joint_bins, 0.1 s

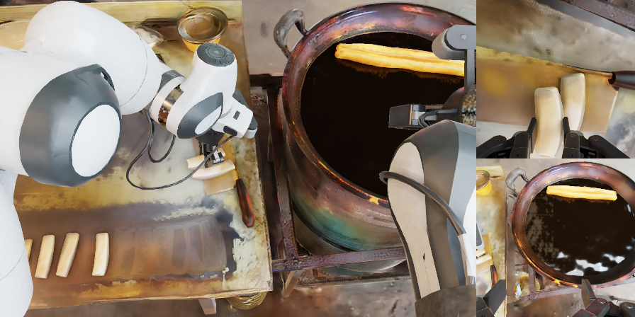R joints -6 -64 -5 -160 0 125 -9, 349 -302 444, 49 0 -87, -1 -100 0, 90. L joints -12 29 -9 -125 17 146 29, 489 65 34, -8 10 -99, -90 -44 2, 33. Camera -3 -42 970, 47 3 -88, 6 -100 0

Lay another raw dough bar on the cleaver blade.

128 128 128 128 128 128 128 255 127 131 129 130 129 128 129 91
